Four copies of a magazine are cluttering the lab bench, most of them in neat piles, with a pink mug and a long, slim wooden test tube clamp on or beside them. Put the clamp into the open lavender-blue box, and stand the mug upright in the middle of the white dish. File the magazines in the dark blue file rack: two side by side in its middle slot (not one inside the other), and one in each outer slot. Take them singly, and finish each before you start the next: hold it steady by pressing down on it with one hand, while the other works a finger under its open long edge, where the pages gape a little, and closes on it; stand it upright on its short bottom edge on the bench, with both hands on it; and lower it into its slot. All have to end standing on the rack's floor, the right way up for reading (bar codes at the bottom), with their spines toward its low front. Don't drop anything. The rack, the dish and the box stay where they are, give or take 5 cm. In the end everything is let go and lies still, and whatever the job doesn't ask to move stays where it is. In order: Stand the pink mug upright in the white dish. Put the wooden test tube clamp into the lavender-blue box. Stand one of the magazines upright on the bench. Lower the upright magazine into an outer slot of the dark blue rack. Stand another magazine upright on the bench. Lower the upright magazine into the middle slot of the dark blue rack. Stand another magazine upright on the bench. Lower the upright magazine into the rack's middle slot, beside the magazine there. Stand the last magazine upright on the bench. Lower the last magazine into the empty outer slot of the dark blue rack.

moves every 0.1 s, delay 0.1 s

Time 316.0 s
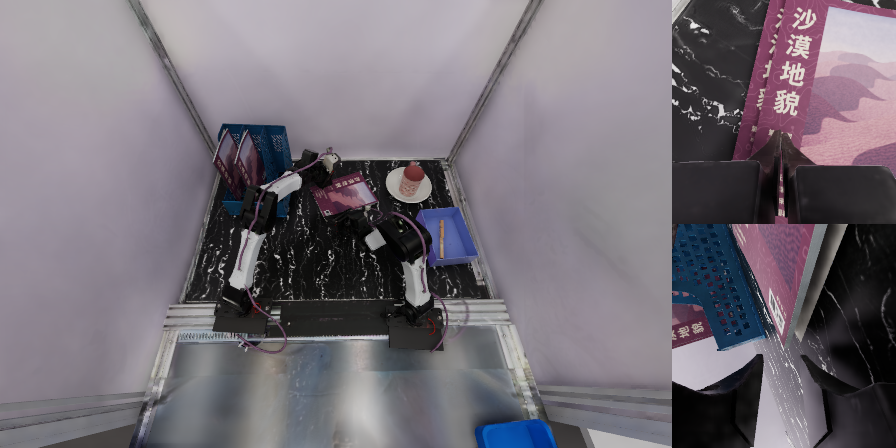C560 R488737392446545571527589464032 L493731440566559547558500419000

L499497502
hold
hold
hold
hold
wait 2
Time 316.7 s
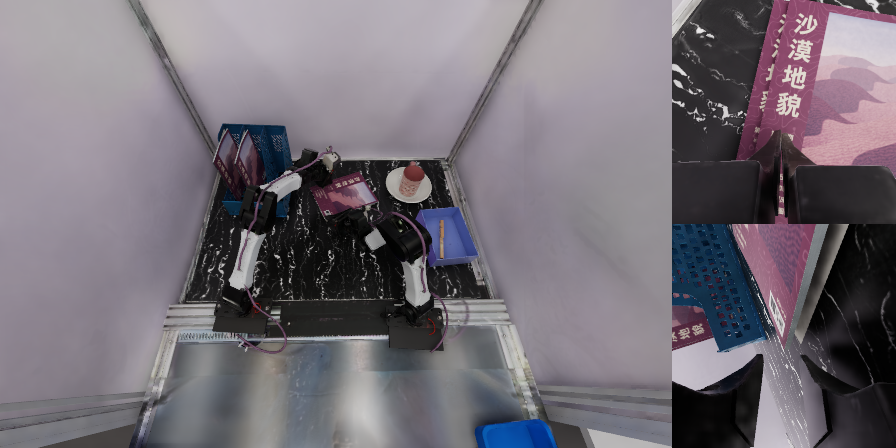C560 R488737393447545572526589464032 L493730441566558548559501419000

L499502500
L500502499
L499502499
L499502499
R504500503500501500500 L500517501500500499500
R508501506500503499500 L501532503501500499500
R515501511500504499500 L500541500500500500500
R520501514500506499500 L500549496497500501500
R526501518500507500500 L499546495495500502500
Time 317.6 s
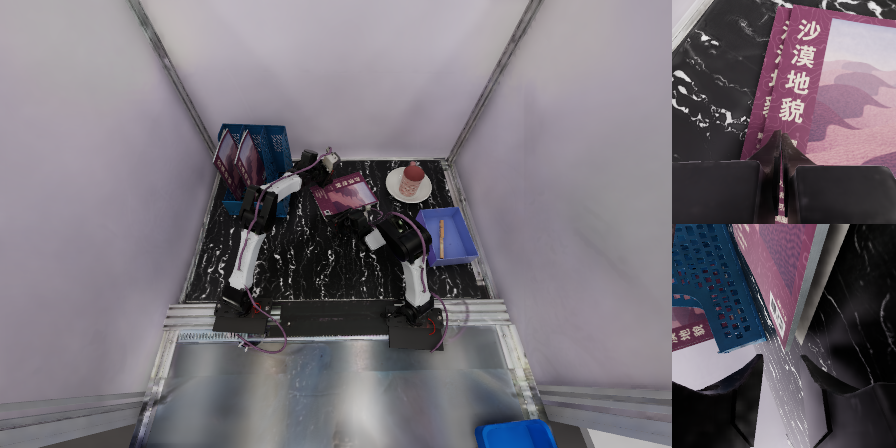C560 R489737393447545572526589464032 L494731442567554551559504419000

R529501519500508500500 L498542495494500502500
R528501518499508500500 L497537495494500502500
R527501516500507500500 L497533495494500502500
R527501516500507500500 L497533494494500502500
R528501516500507500500 L498533493494500502500
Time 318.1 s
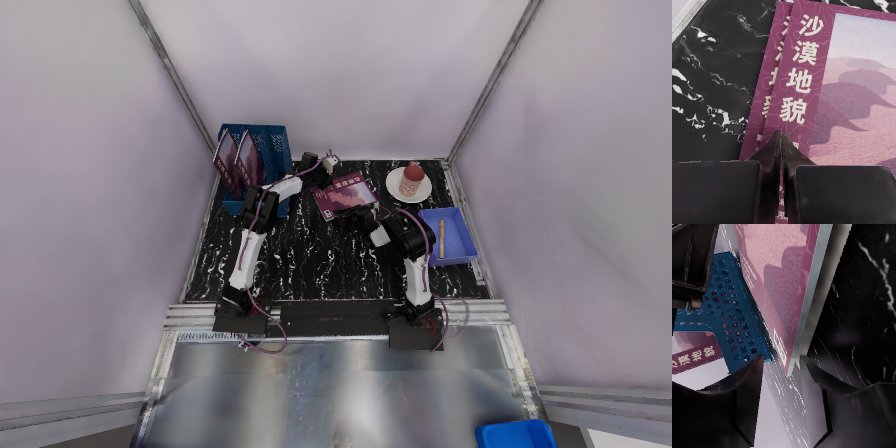C560 R498737400454545577523589461032 L494734443567554551559504419000

R529501515500507500500 L498531493494500502500
R529501515500507500500 L498523494495501502500
R519500513500505500500 L498514496497500502500
R510500512501503500500 L498514496497500502500
R502499511 L498513496497501502500
